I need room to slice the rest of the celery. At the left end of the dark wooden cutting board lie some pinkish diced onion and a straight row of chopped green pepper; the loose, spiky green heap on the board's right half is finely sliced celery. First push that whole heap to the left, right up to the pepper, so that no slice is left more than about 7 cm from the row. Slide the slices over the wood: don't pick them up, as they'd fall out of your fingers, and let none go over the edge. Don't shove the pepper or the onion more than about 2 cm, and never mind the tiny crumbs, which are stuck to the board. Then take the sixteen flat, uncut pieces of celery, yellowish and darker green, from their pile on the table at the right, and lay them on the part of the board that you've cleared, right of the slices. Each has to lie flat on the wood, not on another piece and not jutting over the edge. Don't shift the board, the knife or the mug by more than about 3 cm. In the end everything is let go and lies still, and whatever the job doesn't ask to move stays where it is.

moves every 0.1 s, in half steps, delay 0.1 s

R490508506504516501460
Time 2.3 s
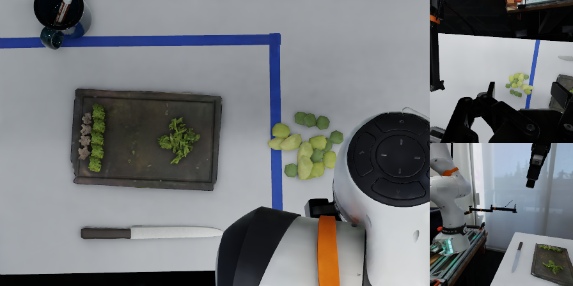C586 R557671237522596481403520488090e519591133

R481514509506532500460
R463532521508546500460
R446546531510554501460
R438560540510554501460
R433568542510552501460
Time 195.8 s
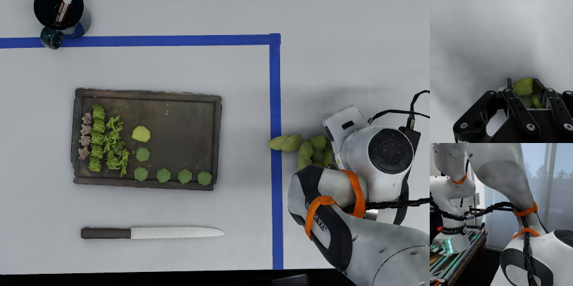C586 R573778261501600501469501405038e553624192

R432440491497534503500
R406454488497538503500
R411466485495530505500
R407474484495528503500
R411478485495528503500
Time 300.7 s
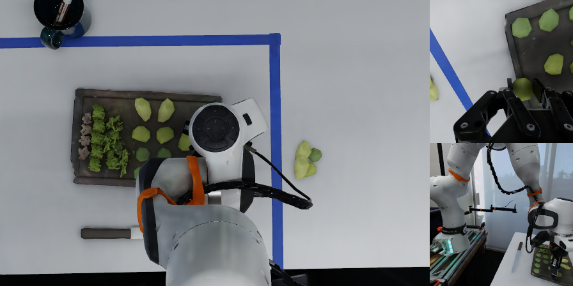C586 R507770270500600502406500534038e509616197

R475518500494538500490
R478520498494540500490
R483520495493542502490
R487520495493538502490
R491520494493526502490
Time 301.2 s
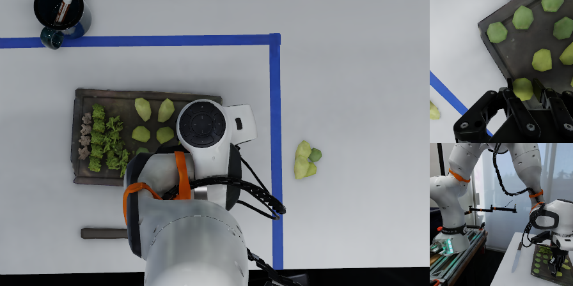C586 R503773272501600502417499556038e504618198

R493522494493514502490
R496522493493508502490
R496520493495506503490
R496518493496504501490
R496516493496504501490
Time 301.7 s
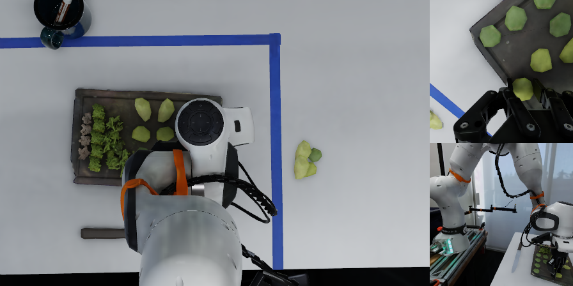C586 R503775272501600502421500561038e503620199

R496512493
R497510495
R497508495
R497508495
R498508493
R498508493
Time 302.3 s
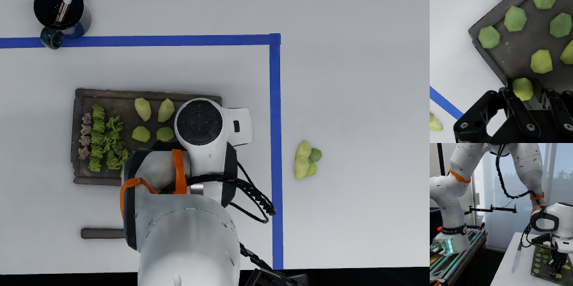C586 R502776272501600501422500562038e503621200

R499504496
hold
hold
hold
hold
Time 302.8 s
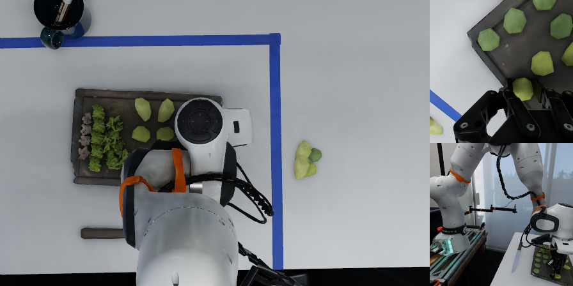C586 R502777271500600500423500563038e502621200

hold
hold
hold
R501498498499498502514
R501498498499498502506
R501498498500500500506
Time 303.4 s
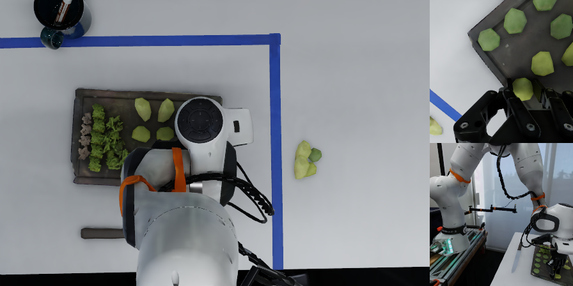C586 R502777271500600500422500563041e502621200

hold
R501496498
R501496498
R501486498
R501476498
R516460496500510500500
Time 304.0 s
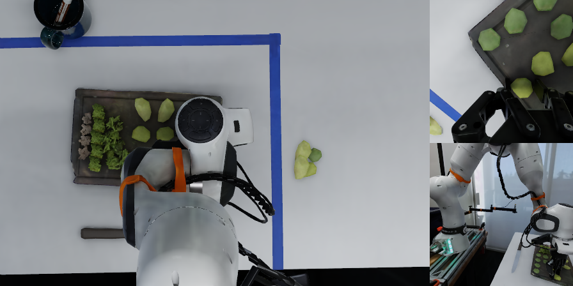C586 R502777271500600500422500563044e502621200

R529446493500518500500
R555450488500526500516
R576460479500528500516
R567474474500524500513
R574486472499522502500
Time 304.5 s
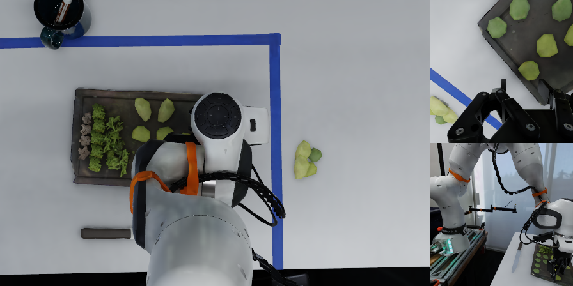C586 R510770272501600500429501570058e505618197

R577492473499522502500
R585494475499522502500
R591492474502522501500
R593492475502522501500
R591492476502520501500
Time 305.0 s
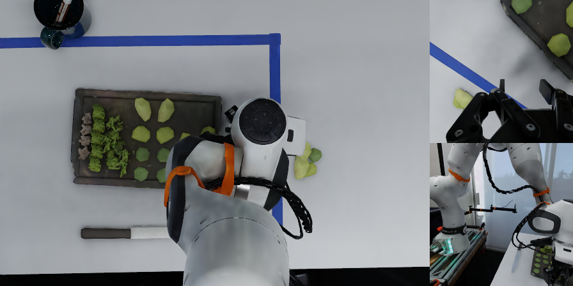C586 R527770269501600499439501580060e511616197

R590492478502520501500
R592492479501520502500
R592492479501520502500
R588492482501520502500
R577492483502518501500
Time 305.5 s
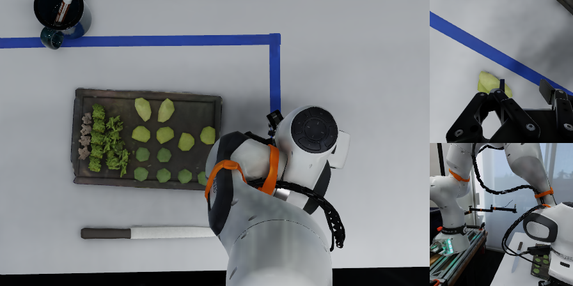C586 R547770265500600499452501588060e518616197

R563494488502516501500
R543494495501512502500
R536494497501512502500
R531496500501512502500
R529496499502512501500
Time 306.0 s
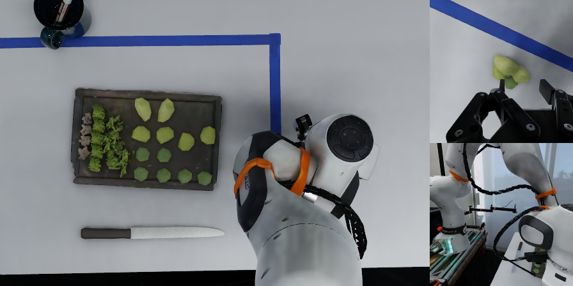C586 R556769263500600500460501592060e522616197

R525498498500512500500
R523500500500512500500
R516500500500510500500
R516502502500514500500
R518502501500518500500
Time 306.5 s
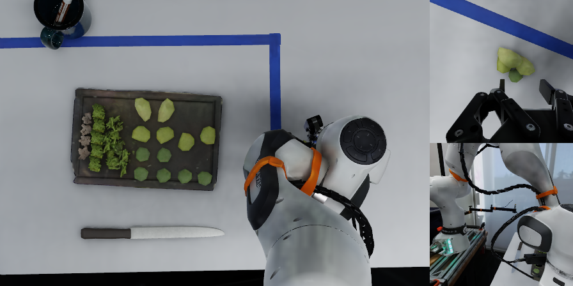C586 R560769263500600500465500594060e523616197

R520502501500522500500
R516504502500518500500
R512504503500512500500
R507506504500508500500
R505506503
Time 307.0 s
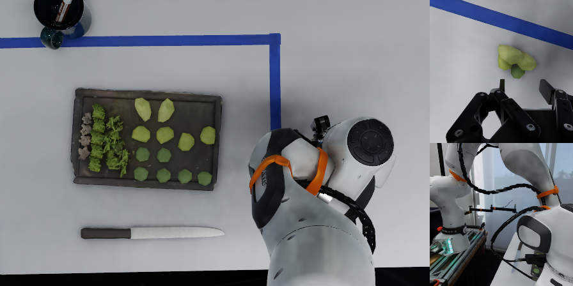C586 R562768262500600500472500596060e523616197

R505506503
R505506503
R505506503
R503506503
R501506502
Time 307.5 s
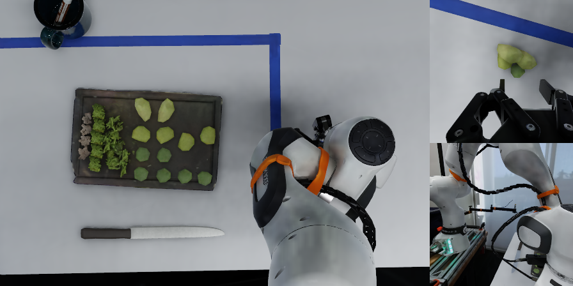C586 R563768263500600500474500597060e524617197

R499504502
hold
hold
hold
hold
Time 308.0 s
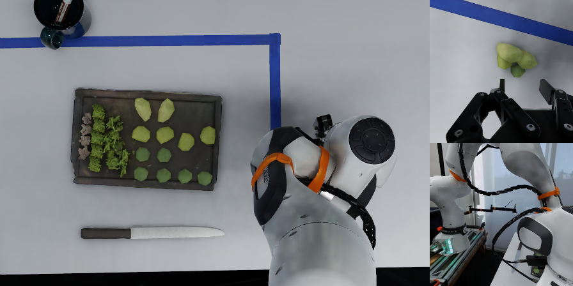C586 R563769263500600500475500597060e524617197

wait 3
R499514498500502500500
R499528498500504500500
R501528498
R502536501500506500500
R503536505502506499500
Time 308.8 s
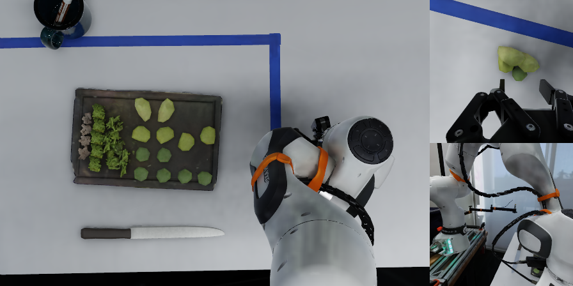C586 R562772262499600499476501597060e525618198

R504536507502508499500
R504530507503506497500
R504526507505504497500
R504524509
R504524507
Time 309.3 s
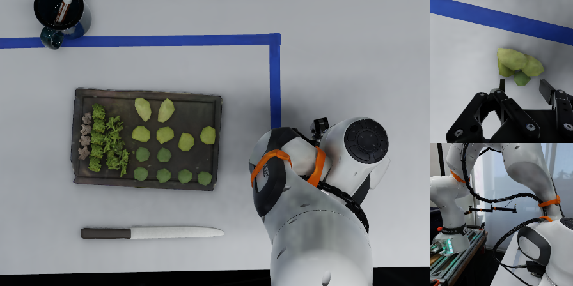C586 R562776262499600498478502598060e525622201

R504522507
R505520505
R505516505
R505512505
R505510505
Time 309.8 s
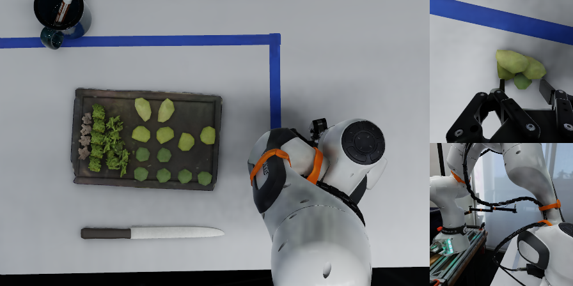C586 R562779262499600499479501598060e526624202

R505506505
R505506505
R505504505
R505504505
R503504503
R501504502
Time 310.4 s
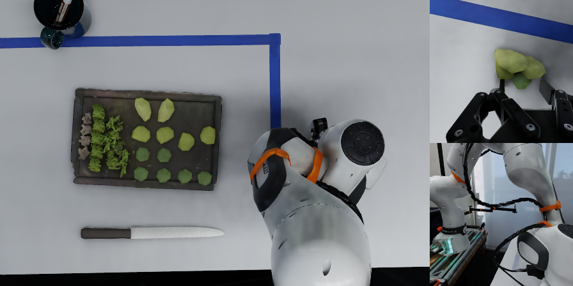C586 R563780263500600500480500598060e526624203

hold
hold
hold
hold
R500500500
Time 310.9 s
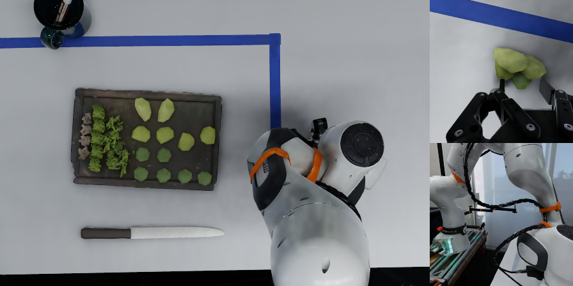C586 R563781263500600500479500598060e526625203

R500504500
R500508500498500499460
R500512500498500499460
R500514500498500499460
R498512499500500500460
R497508495498500499462
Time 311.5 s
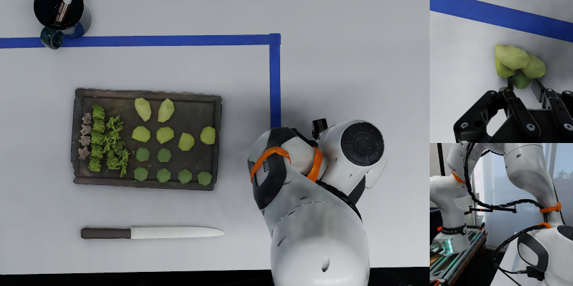C586 R563781263500600500479500598033e526625203

R498510493498500499472
R498510493498500499472
R498512493498500499472
R498514493
R498516493
R500500500
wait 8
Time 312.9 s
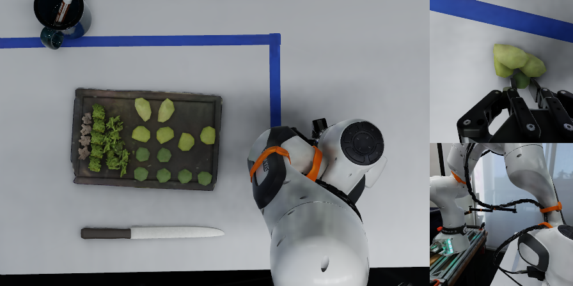C586 R563781264500600501478499598028e526625203

hold
hold
hold
hold
hold
hold
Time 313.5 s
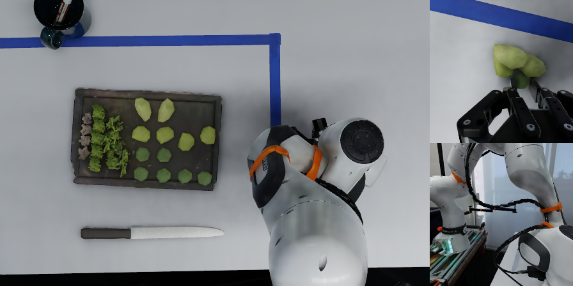C586 R563781264500600500479500598028e526625204

hold
hold
hold
hold
hold
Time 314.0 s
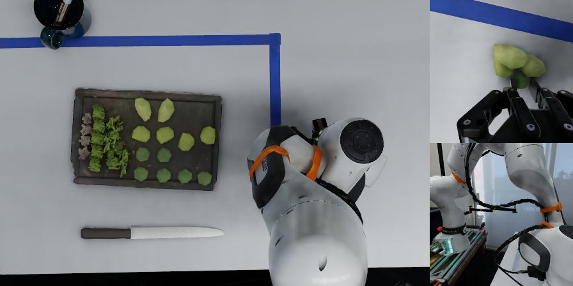C586 R563781263500600500479500598028e526625203

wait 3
R501490498502500501490
R501480498
R501462498
R501444498
R496432499
R489424501
R471434499503484503490
R456448495503468503490
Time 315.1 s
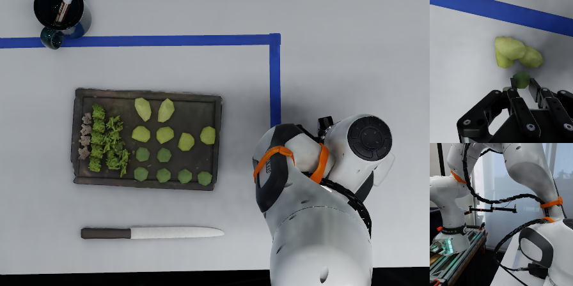C586 R565775264501600499478501598028e525622201

R430462492503454503490
R407472490503446505490
R392476493503446505490
R388476495505450503490
R402476497508458502490
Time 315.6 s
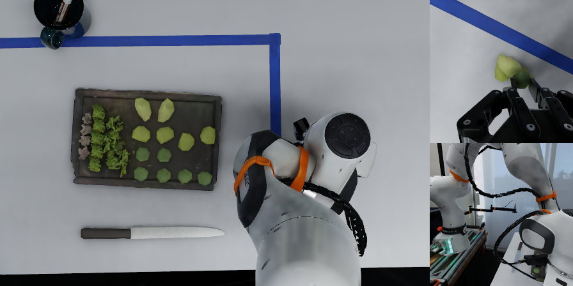C586 R553773263500600497454503589028e522618198

R403474497508458502490
R403474497508456502490
R412474498508460502490
R407474498510458503490
R403474497510458503490
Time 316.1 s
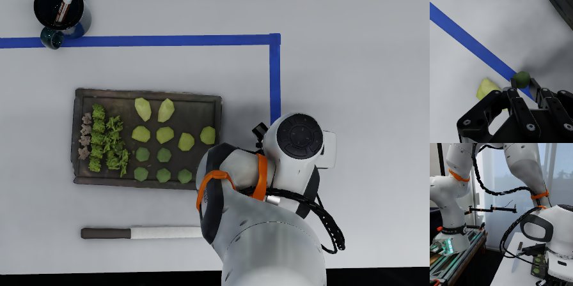C586 R535773262500600496432503573028e516616197

R412474498508460502490
R407476498508460502490
R403478499507458504490
R411478500509460504490
R407480500509458504490
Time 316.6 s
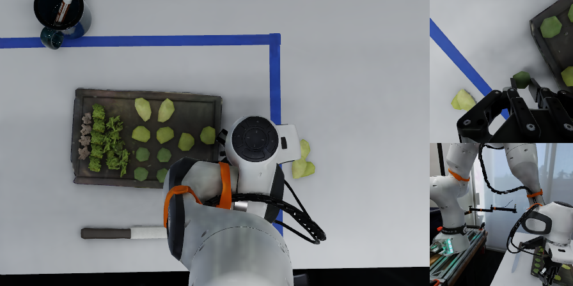C586 R521773261501600496418503557028e511615196

R405482500507458504490
R413480500507460504490
R411484501507458504490
R415486501507456504490
R429486502507462504490
